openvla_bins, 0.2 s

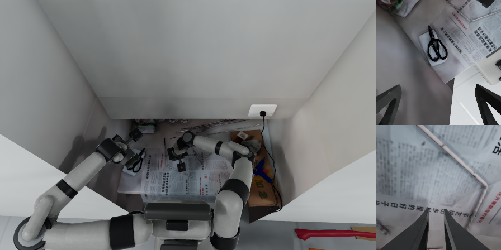R -59 186 1271, -4 45 89, -96 22 -15, 18. L -266 121 970, 3 20 98, 73 67 -16, 89. Camera 1241, -2 -50 -87

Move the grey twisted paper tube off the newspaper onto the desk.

167 121 135 119 120 104 52 128 128 128 128 128 128 252
